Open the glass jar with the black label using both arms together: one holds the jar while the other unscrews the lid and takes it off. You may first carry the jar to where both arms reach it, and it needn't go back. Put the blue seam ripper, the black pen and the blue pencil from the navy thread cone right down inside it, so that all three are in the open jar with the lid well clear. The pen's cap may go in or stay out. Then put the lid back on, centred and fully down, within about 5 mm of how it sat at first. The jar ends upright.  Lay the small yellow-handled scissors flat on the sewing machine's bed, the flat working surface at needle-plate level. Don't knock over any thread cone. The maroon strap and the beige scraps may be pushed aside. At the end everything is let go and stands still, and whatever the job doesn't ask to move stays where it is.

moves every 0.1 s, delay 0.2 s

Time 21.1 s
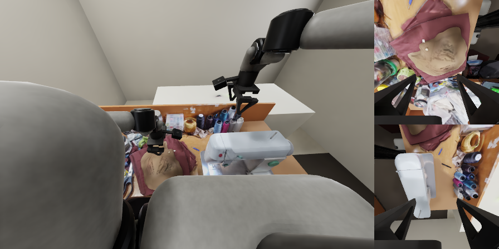C545 R549565340500600500498500600089e599495270 L466613321497600502505502400089e415525265

B519498500
B519499499
B519499499
B518499499
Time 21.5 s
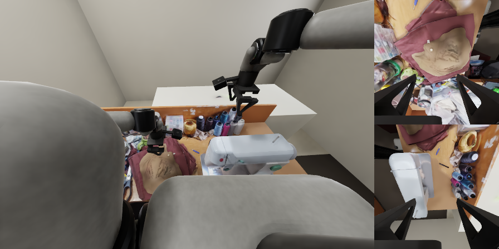C545 R554562341500600500500500600089e602492271 L470610324497600502503502400089e419522268

B518499500
B518499500
B519498499
B519498499
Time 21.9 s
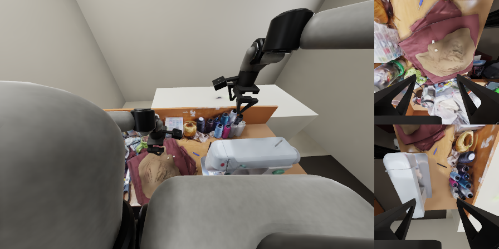C546 R548567340500600500499500600089e597497271 L465615322497600502504502400089e414527267

B514498500
B509499500
hold
hold
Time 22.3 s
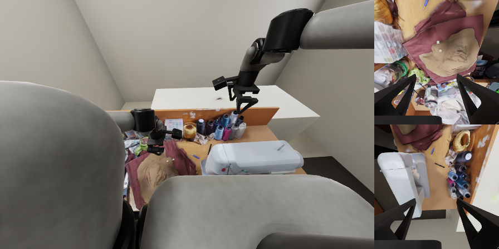C545 R548561339500600500500500600089e596491269 L464609322497600502503502400089e412521267

hold
hold
L486500502
L471502504
L461503505
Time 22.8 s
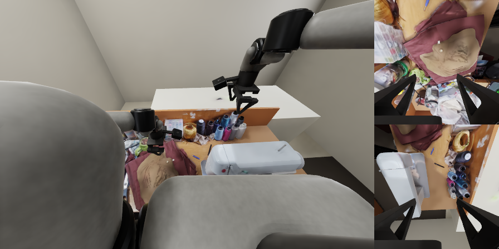C545 R548561339500600500500500600089e596491269 L464609322498600502502502400089e412521267

L460504503
L463503503499499499500
L463503504e501485487
L462503504e502487490
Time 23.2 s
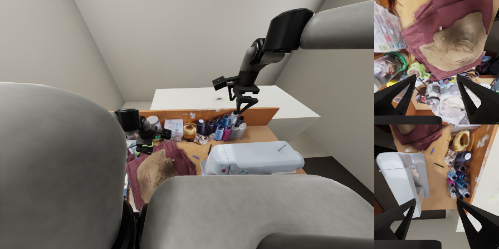C545 R548561339500600500500500600089e596491269 L452610324498600502501502400089e410517261

L464500505
L465499507
L463501506
L463503504500499499500
